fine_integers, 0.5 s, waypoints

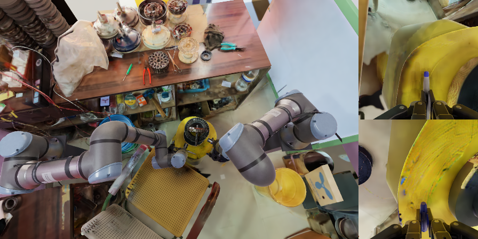R 59 -279 -295, 43 13 -90, 39 87 31, 11. L 4 -72 -297, 33 -16 -93, 83 -41 36, 7. Camera -178 -29 962, 31 -1 -95, -6 -100 0
5910,-27931,-29523,6456,26472,3254,1144,427,-7208,-29713,23909,14813,2799,723

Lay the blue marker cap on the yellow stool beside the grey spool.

6061,-27983,-29726,6424,26419,3200,2528,606,-7181,-29901,23929,14801,2773,2095
